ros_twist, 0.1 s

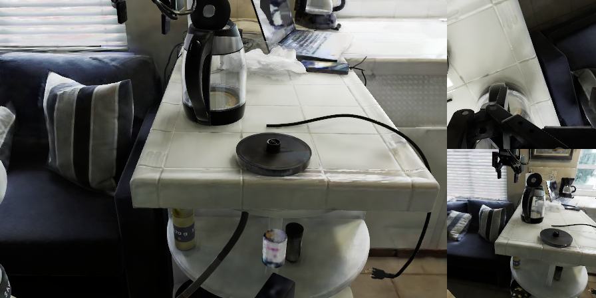R 434 -17 567, 13 14 -98, -10 99 13, 88. Camera -187 -509 753, 77 41 -49, 47 -88 0

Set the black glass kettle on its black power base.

twist: {linear: {x: 0.062, y: -0.041, z: -0.004}, angular: {x: -0.07, y: 0.04, z: 0.07}}
gripper: {position: 0.088}
